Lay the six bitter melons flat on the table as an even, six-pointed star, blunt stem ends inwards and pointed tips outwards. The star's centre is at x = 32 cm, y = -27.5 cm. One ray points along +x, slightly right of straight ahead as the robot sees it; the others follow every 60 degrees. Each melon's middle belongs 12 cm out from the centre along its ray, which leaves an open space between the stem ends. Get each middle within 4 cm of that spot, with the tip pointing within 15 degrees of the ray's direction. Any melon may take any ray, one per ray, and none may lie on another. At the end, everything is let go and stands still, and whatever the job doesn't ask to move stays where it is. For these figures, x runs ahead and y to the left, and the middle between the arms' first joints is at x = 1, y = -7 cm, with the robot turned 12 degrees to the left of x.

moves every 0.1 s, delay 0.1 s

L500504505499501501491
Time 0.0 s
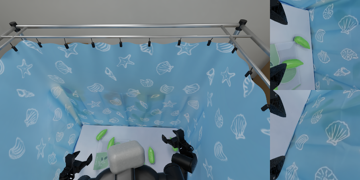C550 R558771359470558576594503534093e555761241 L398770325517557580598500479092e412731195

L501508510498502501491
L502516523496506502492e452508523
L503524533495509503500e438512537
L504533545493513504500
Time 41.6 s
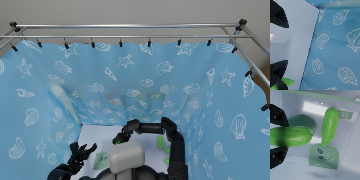C550 R452804348457590491412456483049e555714333 L401779343512562578597477504079e373719213

R578502504499471499490
R576501504499474500490e515491498
R575501501499477501490e521497495
R570500499498481503490
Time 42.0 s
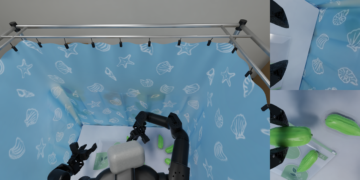C550 R484804347465589472427455448049e562706333 L401779343512562578597477504079e373719213

R569500497498484503490
R569499496498487503490
R557506496499491502490
R549516495499494501490
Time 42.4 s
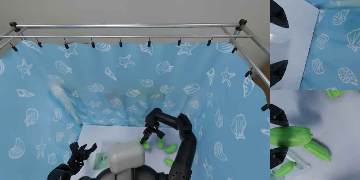C550 R511805346468587463443451434049e574705330 L401779343512562578597477504079e373719213

R530526494499496500490
R519533497
R507533496
R505532496
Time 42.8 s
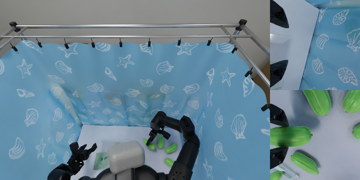C550 R522815346469587461446450432049e578706327 L401779343512562578597477504079e373719213

R502523497
R502515496
R501507498
R501504498
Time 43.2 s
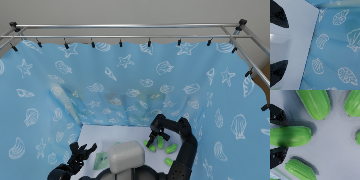C550 R522822345469587461446450432049e576711327 L401779343512562578597477504079e373719213

R501502499
R502501499
R501501499
R501501499
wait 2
R501500500500500500523
R501500500500500500523
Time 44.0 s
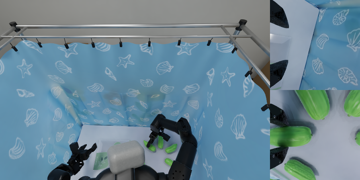C550 R522823345469587461446450432050e575711327 L401779343512562578597477504079e373719213

R504490504500500500520
R507480509500500500509
R512465517501499500500
R514457520
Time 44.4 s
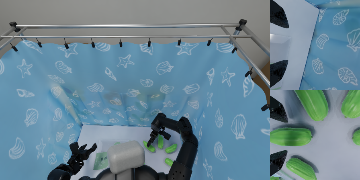C550 R524818347469586460446449432071e577708327 L401779343512562578597477504079e373719213

R509462515503491501513
R503472506505484501512
R492486491507475502510
R485495484508468504500
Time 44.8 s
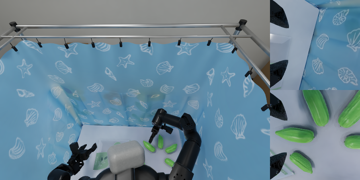C550 R527805351475588460459452422081e578699328 L401779343512562578597477504079e373719213

R480499476506463504500
R481500475505461504500
R480499475503460504500
R482500475501460504500
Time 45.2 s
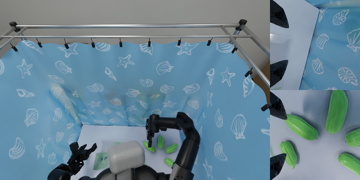C550 R519805342490590458508459409083e575694330 L401779343512562578597477504079e373719213

R481500476499459504500
R482500476498460504500
R481500477496461505500e473501509
R482501478494461505500
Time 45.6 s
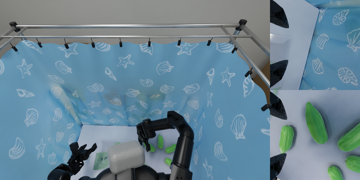C550 R511805333509590457560460431083e564692335 L401779343512562578597477504079e373719213

R481502478492462505500
R481502477491462505500
R482503479490464505500
R483505479489467505500
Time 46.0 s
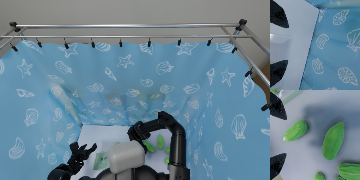C550 R503805323527586456590461479083e552695337 L401779343512562578597477504079e373719213

R488511483490475504500
R493517485492482503500e471517498
R499516490496490501500e480510499
R503513494499496500500
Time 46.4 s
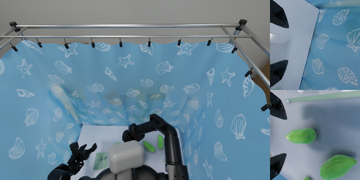C550 R499810316538582456593466515083e541702338 L401779343512562578597477504079e373719213

R502507498
R500502499
hold
hold
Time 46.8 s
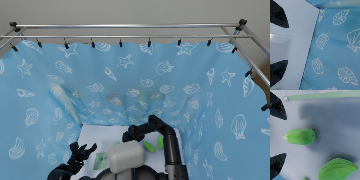C550 R500812315539581457592465518083e539704337 L401779343512562578597477504079e373719213

hold
R503508497
R506516495
R512525491499500499492
R513529490499500499492
R511523491499500500488
